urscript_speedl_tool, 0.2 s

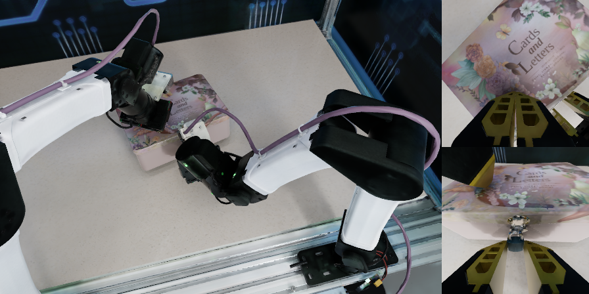R -75 648 404, -43 55 72, 87 4 49, 23. L -149 591 453, 12 92 36, 96 -2 -28, 0. Camera 702, 0 84 54, 100 0 0

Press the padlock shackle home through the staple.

speedl(in_tool([-0.012, 0.004, 0.010, -0.02, 0.14, -0.01]), a=5) # right
rq_move(255) # right
speedl(in_tool([0.007, -0.004, -0.003, 0.02, -0.02, -0.01]), a=5) # left
rq_move(255) # left
